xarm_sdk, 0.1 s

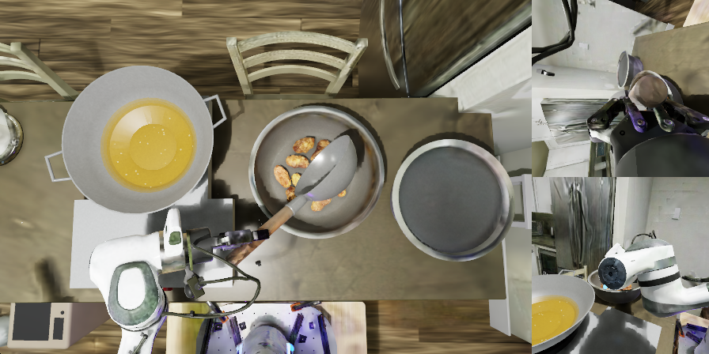R 394 1 279, 13 -96 -26, -18 23 -95, 31. Camera 454 -13 1011, 10 1 -99, -1 -100 -1
arm.set_servo_cartesian([393.8, 1.4, 279.2, -105.1, -8.5, -170.2])
arm.set_gripper_position(298)

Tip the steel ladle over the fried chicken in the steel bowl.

arm.set_servo_cartesian([398.2, 13.4, 287.0, -107.4, -5.3, -169.4])
arm.set_gripper_position(0)
